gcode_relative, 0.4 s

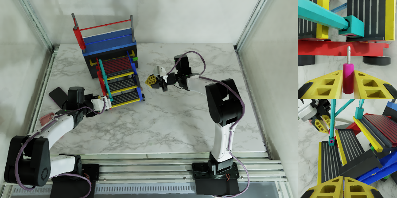R 382 -11 147, -2 97 -23, 98 6 19, 0. L 318 226 82, 66 -33 -68, -75 -23 -62, 11. Camera -170 -5 946, 50 -1 -87, -1 -100 1

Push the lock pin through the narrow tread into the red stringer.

T2 G91 G1 X-0.1 Y-4.1 Z0.2 A0.0 B0.1 C-0.8 S0.0
